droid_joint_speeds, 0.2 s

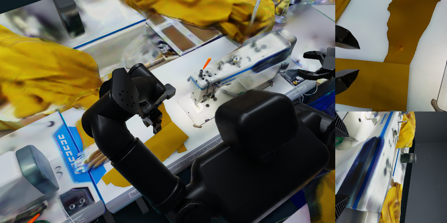R joints 21 -24 -75 -115 -19 34 91, 268 -548 222, 85 46 -27, 49 -87 4, 94. L joints 47 164 41 -109 103 48 -13, 398 106 75, 1 -2 -100, -97 -22 0, 38. Camera -87 334 1053, 45 -28 -85, -53 -85 0

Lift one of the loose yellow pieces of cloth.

[0.00, 0.00, 0.00, 0.00, 0.00, 0.00, 0.00, 0.00, 0.20, -0.07, 0.21, 0.08, -0.17, 0.21, -0.02, 0.60]
